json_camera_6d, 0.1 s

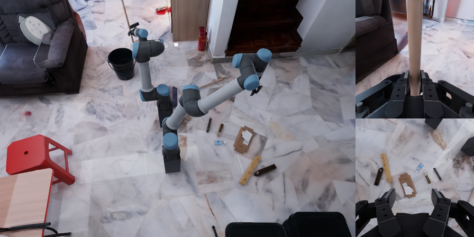R 448 -178 1378, -5 56 82, -67 -63 39, 60. L -458 -847 2101, -56 -35 75, 77 -54 33, 17. Camera 1971, 0 -54 -84
{"right": {"position": [0.448, -0.178, 1.378], "rotation": [-0.741, 0.534, -0.407, -0.669, -0.630, 0.394], "gripper": 0.060}, "left": {"position": [-0.458, -0.847, 2.101], "rotation": [-0.288, -0.766, -0.575, 0.773, -0.540, 0.332], "gripper": 0.017}}

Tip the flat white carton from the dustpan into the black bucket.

{"right": {"position": [0.448, -0.178, 1.378], "rotation": [-0.742, 0.534, -0.406, -0.669, -0.631, 0.393], "gripper": 0.060}, "left": {"position": [-0.585, -0.873, 2.115], "rotation": [-0.247, -0.776, -0.580, 0.767, -0.522, 0.372], "gripper": 0.000}}
